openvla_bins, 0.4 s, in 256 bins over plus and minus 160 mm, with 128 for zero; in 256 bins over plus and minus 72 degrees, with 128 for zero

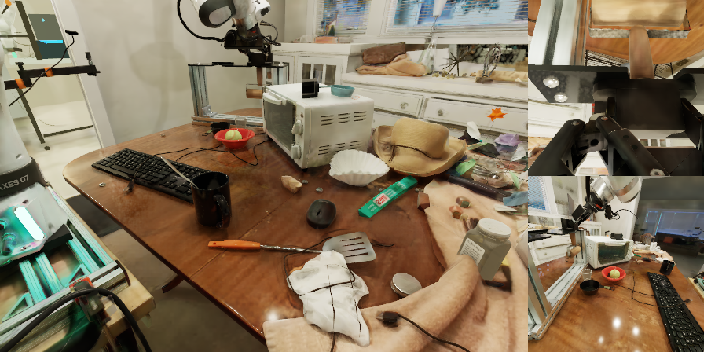R -23 -469 1024, 22 30 93, -95 -12 27, 57. Camera 366, -2 -88 -47

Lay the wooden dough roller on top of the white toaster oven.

74 139 91 120 124 121 52
